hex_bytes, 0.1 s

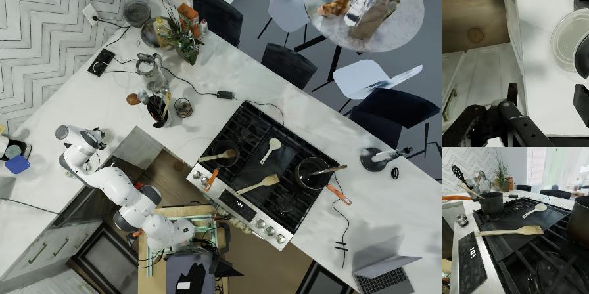R -714 1294 352, -3 99 13, -72 -11 69, 53. Camera 1491, 0 97 24, 100 0 0

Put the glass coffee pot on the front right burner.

86088D8437F37E77E260C
